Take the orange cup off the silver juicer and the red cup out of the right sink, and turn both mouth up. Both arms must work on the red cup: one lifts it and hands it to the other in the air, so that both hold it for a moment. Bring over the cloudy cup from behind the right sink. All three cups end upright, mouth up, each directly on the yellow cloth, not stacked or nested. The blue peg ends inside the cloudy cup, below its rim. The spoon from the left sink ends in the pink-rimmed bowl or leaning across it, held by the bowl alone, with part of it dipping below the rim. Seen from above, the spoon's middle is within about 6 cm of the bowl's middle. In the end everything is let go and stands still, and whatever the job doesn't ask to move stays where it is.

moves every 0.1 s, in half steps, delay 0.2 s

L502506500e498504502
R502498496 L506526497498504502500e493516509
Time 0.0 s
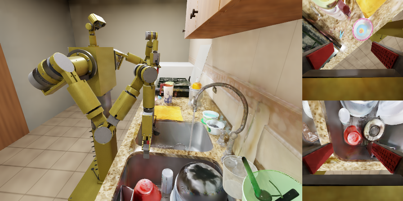C520 R494617391498600500488499401084e450587386 L508569612496600501425497434084e491541651

R502498496 L512548497494508505500e484530518
L516570500495510507500e477540525
L521588508496512504500e469548530
R502498498 L524598517496514502500e463552532
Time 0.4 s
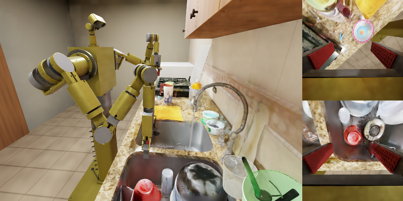C520 R494618391498600500488499401084e450587386 L511575611495600498422495438084e489545653

L527606527500516500500e458550535
L524606537504518500500e456544535
L521604546506520497500e455540533
L515596547508522497500e457534531
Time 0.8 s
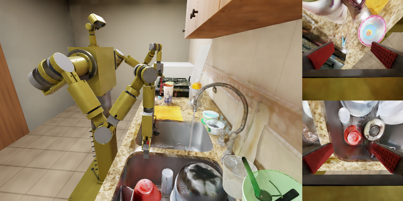C520 R494618391498600500488499401084e450587386 L518596615496600497415495448084e482555659

L509582543508520499500e463526524
L504560536506514499500e472518517
L501538524504508500500e481510512
L497518508e494502505
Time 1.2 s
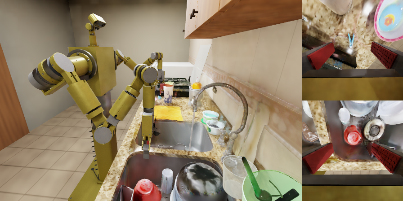C520 R494618391498600500488499401084e450587386 L522614625499600502408500461084e474562665

L496506500
L496504500
L496504500
L496504498
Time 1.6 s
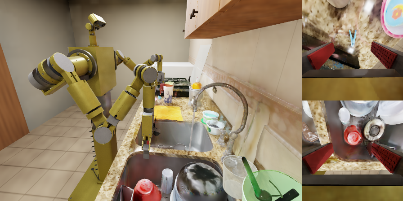C520 R494618391498600500488499401084e450587386 L523617627500600504407501464084e472563667

L498504498
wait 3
L498512502500502502460
L496524502500502502460
L494528505500500500463
L496528504500500500483
L496518502
L498518502
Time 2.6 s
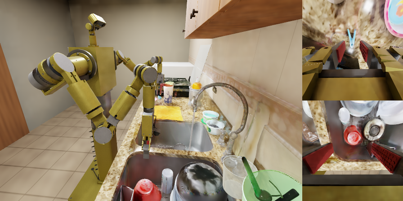C520 R494618391498600500488499401084e450587386 L522622627499600504407500464035e470564667

L500524502
L498528502
L498520502
L498516502
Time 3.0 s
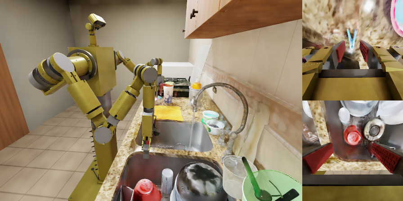C520 R494618391498600500488499401084e450587386 L522626627499600503407501464036e468566668

L500514500
L500508500500500500472
L500502500500500500472
L500500500500500500481
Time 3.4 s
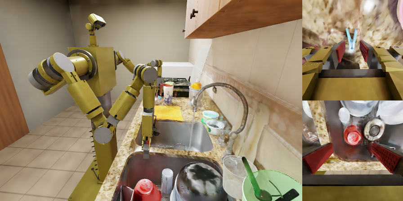C520 R494618391498600500488499401084e450587386 L522629628499600504407501464032e467568668

L500500500500500500495
L500500500500500500495
L500500500500500500495
L500466500500500502504
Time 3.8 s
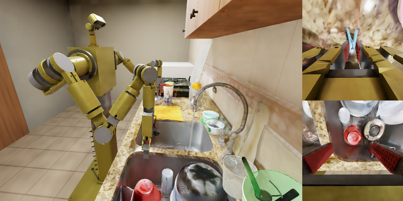C520 R494618391498600500488499401084e450587386 L522629628499600504407501464015e467567668

L500430498
L496414486
L488410481
L484406480
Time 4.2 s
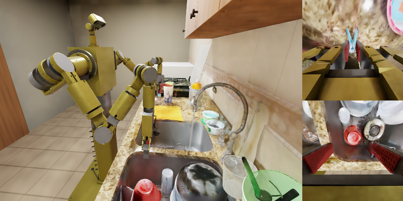C520 R494618391498600500488499401084e450587386 L521621628497600504407499464015e470564667

L486406480
L486406480
L486406480
L488406479
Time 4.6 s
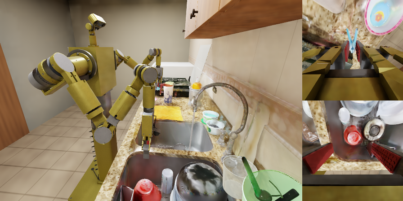C520 R494618391498600500488499401084e450587386 L517604624497600504407499464015e476557665

L484406480e528426495
L484406480e522418498
L484406484
L493446491
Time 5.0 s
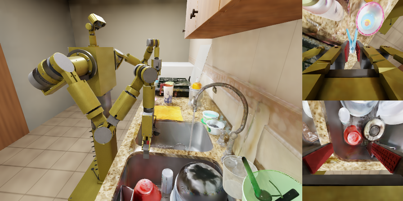C520 R494618391498600500488499401084e450587386 L512581619498600504406499465015e484544662

L502486496
hold
hold
hold
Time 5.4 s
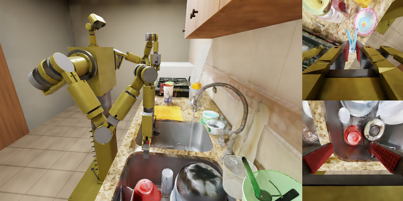C520 R494618391498600500488499401084e450587386 L511572617499600504407500464015e486536660

hold
R510500499500502498500e502496498
R534498496500510496500e509488495
R565496491497518492500e519476490
R593492483494526487500e526466485
R615488471492534483500e532456480
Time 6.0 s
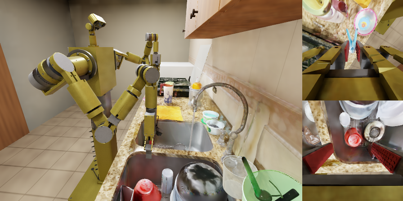C520 R500618391500600500483500401084e451585385 L511572617499600504407500465015e486536660

R630484457492538479500e534448480
R639478444491540477500e534444478
R639472430491540475500e534438478
R633466416491540473500e530438478
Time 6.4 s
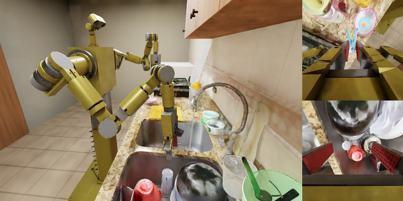C520 R526615384513599493457499410084e458576381 L511572617499600504407500465015e486536660

R622460406489540473500e526438479
R610456403489536473500e522440479
R590454403491530475500e516446482
R569458414492524479500e512456485
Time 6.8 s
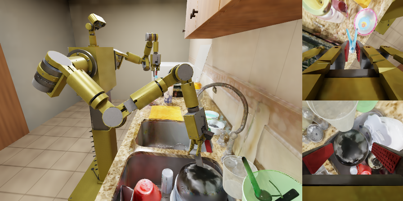C520 R552609369527594481434504425084e464564377 L511572617499600504407500465015e486536660

R549466436494518485500e509466491
R528480463497510490500e506480495
R511492487500504496500e502492498
hold
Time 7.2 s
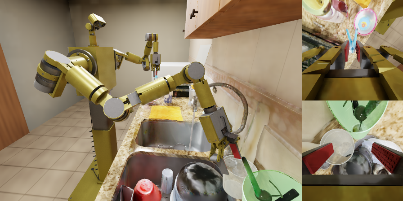C520 R569600350538587469422512438084e467555374 L511572617499600504407500465015e486536660

hold
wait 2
R498510502498500500460
R498522502498500500460
R498528502500500500460
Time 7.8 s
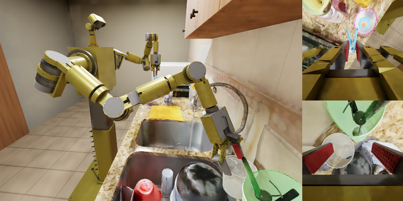C520 R569600349538587468421512439080e467554374 L511572617499600504407500465015e486536660

R498528500500500500479
R500528500
R500530500500500500505
R500518500
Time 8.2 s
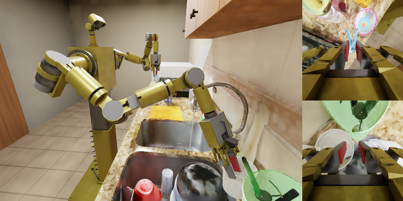C520 R569605349538586467421512439031e465557374 L511572617499600504407500465015e486536660

R498510500
R500512498
R500510500500500500467
R500502500500500500467
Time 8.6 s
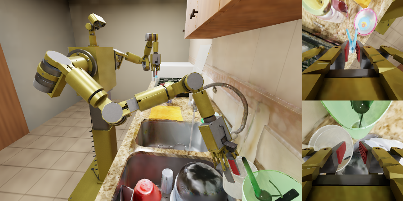C520 R569609349538586467421512439033e465559374 L511572617498600504407500465015e486536660

R500500500500500500478
R500498500500500500495
R500500500500500500495
R500500500500500500495
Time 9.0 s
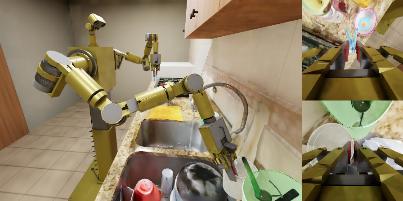C520 R569610349539586467421512439006e464560374 L511572617498600504407500465015e486536660

R500490500
R500480500
R500438500
R500402500
R504388500
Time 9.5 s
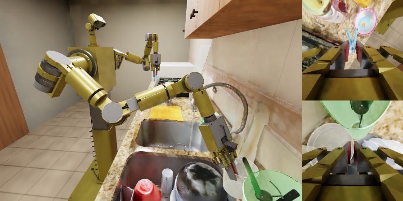C520 R569606349538587467421512440006e465557374 L511572617498600504407500465015e486536660

R504388502
R502434500
R502484500
hold
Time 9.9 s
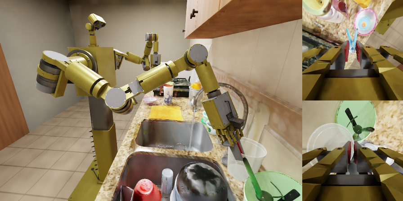C520 R569584348538586466421512440006e469546374 L511572617498600504407500465015e486536660

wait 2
R501508524500492504495e503504506
R498528587501472510495e504520520
R491550664500448516495e506544534
R473568719500428520495e503558546
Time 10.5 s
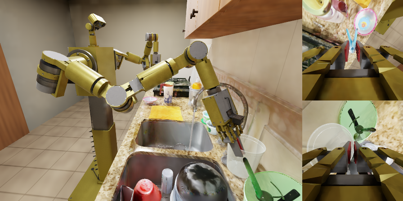C520 R569585352538587469424510436006e470546375 L511572617498600504407500465015e486536660

R445574744501416522495e500566554
R417570747502414522495e497568559
R408554714504422518495e494558553
R416536665503436512495e491546541
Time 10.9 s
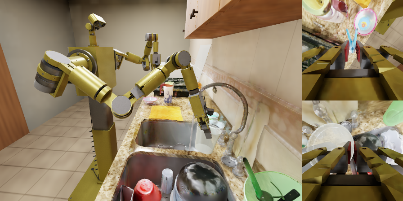C520 R560599399536593490469502405006e470557384 L511572617498600504407500465015e486536660

R445518597503460506495e493528527
R478508535502486502495e497512510
R497502506
hold
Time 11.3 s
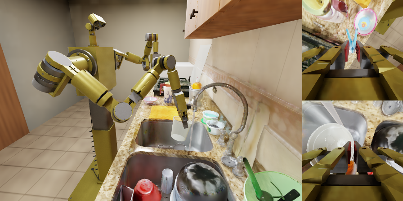C520 R545605429529596505510502400006e469566392 L511572617498600504407500465015e486536660

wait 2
R508502535502498498495e506494515
R527504628505492493495e520486554
R538502731511484487495e529472599
R530492795514478480495e530462625
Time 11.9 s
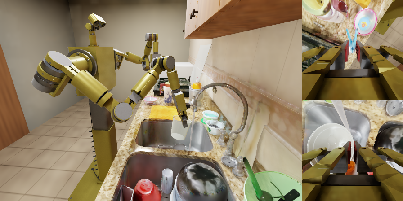C520 R547606437530595507511504401006e470566396 L511572617498600504407500465015e486536660

R505484795514476478495e521456628
R485476755512478481495e509456614
R482480661509486489495e502470574
R491490561502494496495e499486530
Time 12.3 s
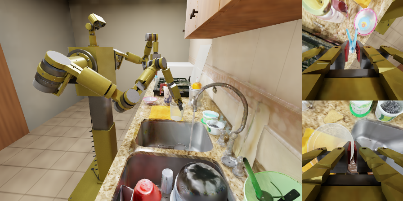C520 R551604495541589522527512404006e475559418 L511572617498600504407500465015e486536660

R499498510
hold
hold
hold
